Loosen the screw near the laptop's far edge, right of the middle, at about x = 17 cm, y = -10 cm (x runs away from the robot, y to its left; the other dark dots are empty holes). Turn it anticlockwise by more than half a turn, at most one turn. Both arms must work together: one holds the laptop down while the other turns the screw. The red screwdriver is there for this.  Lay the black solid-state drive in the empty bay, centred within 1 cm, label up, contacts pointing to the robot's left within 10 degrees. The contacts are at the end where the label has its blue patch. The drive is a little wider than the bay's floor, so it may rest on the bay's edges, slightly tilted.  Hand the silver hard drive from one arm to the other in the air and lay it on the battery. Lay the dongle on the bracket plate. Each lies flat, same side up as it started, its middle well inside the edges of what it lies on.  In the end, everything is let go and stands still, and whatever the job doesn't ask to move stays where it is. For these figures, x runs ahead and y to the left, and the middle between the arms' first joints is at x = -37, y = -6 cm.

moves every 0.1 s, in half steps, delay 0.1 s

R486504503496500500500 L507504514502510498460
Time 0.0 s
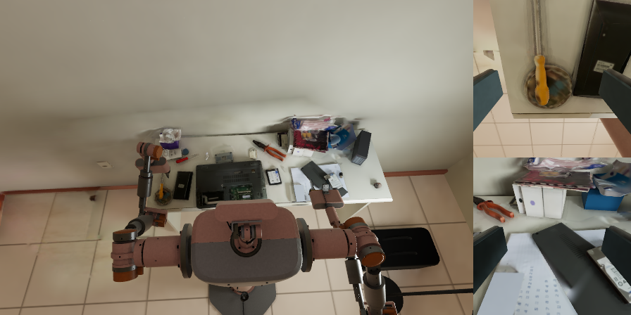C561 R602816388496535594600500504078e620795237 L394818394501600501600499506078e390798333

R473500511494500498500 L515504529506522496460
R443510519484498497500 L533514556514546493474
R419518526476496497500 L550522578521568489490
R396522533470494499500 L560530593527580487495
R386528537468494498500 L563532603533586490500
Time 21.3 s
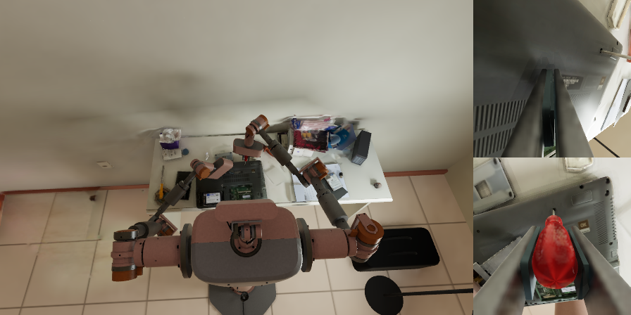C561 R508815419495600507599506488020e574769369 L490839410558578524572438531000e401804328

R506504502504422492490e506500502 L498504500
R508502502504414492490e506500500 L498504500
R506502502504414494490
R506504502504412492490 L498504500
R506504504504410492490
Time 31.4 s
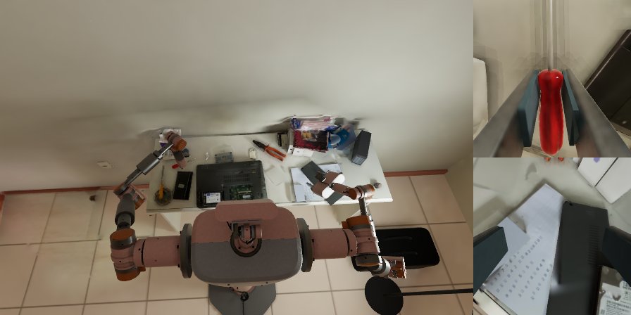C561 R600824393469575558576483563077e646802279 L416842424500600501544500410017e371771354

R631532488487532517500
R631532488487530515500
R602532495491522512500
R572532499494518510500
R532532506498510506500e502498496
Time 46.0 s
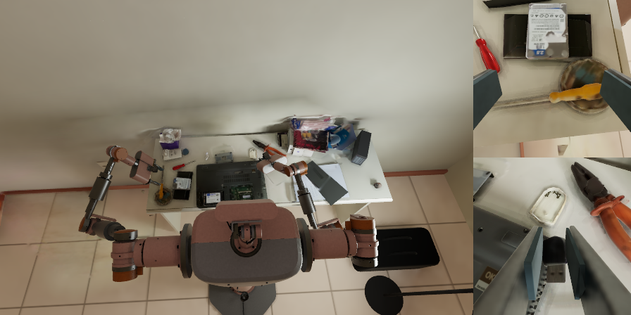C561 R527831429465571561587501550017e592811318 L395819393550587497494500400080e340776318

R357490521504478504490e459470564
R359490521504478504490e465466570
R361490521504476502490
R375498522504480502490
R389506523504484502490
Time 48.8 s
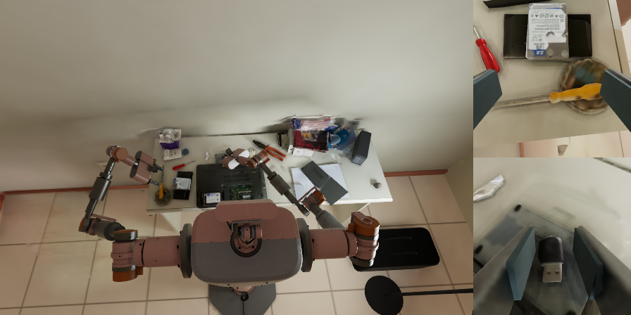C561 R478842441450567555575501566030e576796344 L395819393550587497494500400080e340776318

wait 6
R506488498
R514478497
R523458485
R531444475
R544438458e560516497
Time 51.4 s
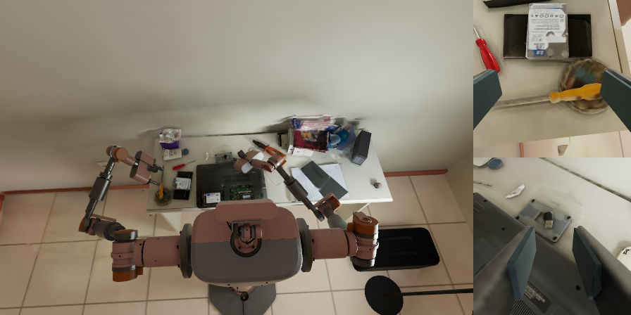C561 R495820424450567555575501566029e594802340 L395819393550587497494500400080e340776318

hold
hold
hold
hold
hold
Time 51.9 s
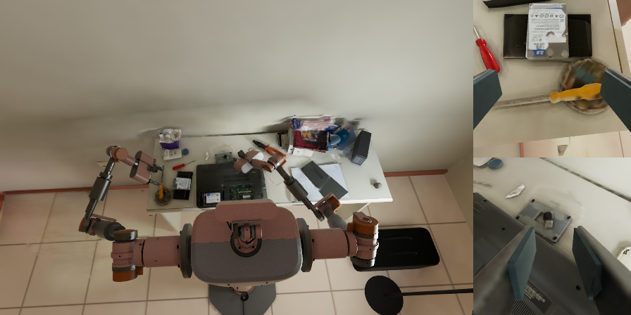C561 R495820424450567555575501566029e594802340 L395819393550587497494500400080e340776318

done
